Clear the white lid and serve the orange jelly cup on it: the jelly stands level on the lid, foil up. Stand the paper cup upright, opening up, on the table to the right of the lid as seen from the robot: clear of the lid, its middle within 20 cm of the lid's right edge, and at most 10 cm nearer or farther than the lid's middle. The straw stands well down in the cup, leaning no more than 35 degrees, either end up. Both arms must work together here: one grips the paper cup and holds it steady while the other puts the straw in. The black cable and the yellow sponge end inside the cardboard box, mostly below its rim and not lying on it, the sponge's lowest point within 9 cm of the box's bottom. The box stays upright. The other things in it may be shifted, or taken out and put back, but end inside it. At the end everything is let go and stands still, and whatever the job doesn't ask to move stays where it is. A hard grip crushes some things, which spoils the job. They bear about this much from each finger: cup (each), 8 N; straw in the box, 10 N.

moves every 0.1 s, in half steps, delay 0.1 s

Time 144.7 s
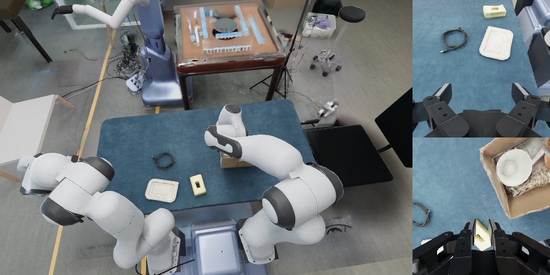C559 R511754383478597493588517456020e564640287 L355760346571570510514500401085e401653295

R589498516502524496500
R590500519502526496500
R600502524504528496500
R584502518504522496500
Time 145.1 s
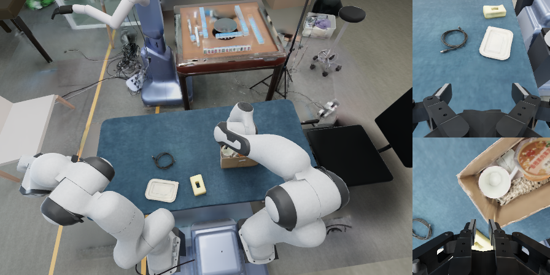C559 R521754387477597496582518446020e565640286 L355760346571570510514500401085e401653295

R577526513502518496500
R569548510502514496500
R558556505501510494500
R546576503501504494500
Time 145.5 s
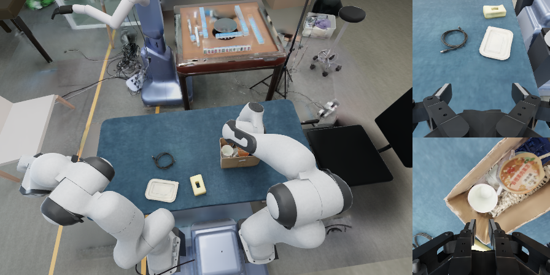C559 R531757390476597500576519438020e566640288 L355760346571570510514500401085e401653295

R532586504
R522578503
R510574501
R504564500
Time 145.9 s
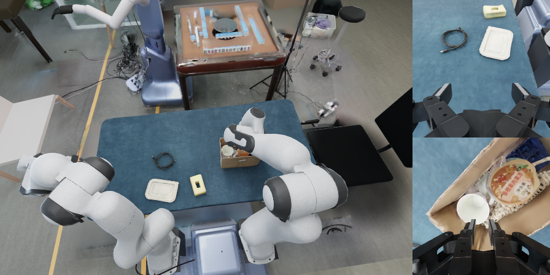C559 R534766390478598500577517438020e564641292 L355760346571570510514500401085e401653295

R500556500
R498546498
R498540498
R500536498
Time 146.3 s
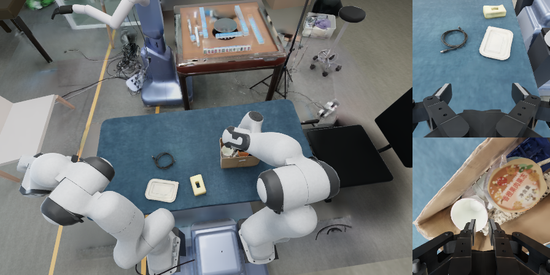C559 R533772390479598500577517438020e561641297 L355760346571570510514500401085e401653295

R500534498
R500532496
R500532496
R500534496
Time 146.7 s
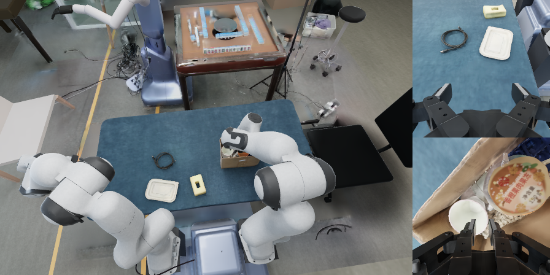C559 R532775390478598500577517438020e559642299 L355760346571570510514500401085e401653295

R500528496
R502522496
R502518496
R502514498
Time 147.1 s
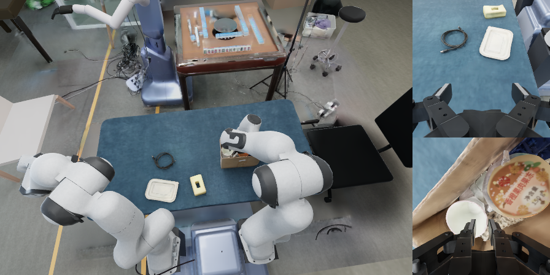C559 R532777390479598500577517438020e558642300 L355760346571570510514500401085e401653295

R502512498
R502512498
R502512496
R502510496
